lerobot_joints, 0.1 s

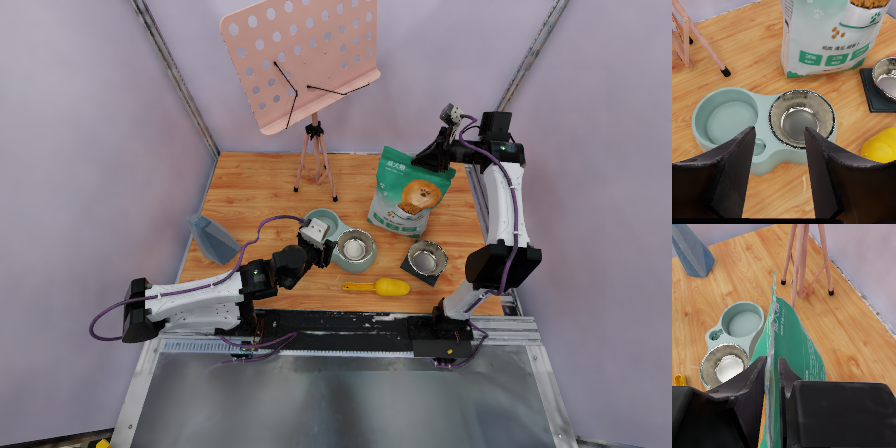R joints -6 96 109 -56 -69 -36, 385 -199 360, 37 90 -25, 91 -40 -9, 9. L joints -70 52 38 -1 -37 -9, 195 49 232, 82 -52 -21, -54 -84 -1, 44. Camera -177 9 941, 51 2 -86, 2 -100 -1
{"right_j1.pos": -6.4, "right_j2.pos": 96.5, "right_j3.pos": 108.7, "right_j4.pos": -55.5, "right_j5.pos": -68.9, "right_j6.pos": -36.0, "right_grip.pos": 11, "left_j1.pos": -70.1, "left_j2.pos": 52.4, "left_j3.pos": 38.2, "left_j4.pos": -1.2, "left_j5.pos": -36.8, "left_j6.pos": -9.0, "left_grip.pos": 52}

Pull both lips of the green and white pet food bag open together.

{"right_j1.pos": -5.7, "right_j2.pos": 96.5, "right_j3.pos": 111.2, "right_j4.pos": -50.2, "right_j5.pos": -72.4, "right_j6.pos": -33.1, "right_grip.pos": 0, "left_j1.pos": -70.1, "left_j2.pos": 52.4, "left_j3.pos": 38.2, "left_j4.pos": -1.2, "left_j5.pos": -36.8, "left_j6.pos": -9.0, "left_grip.pos": 51}
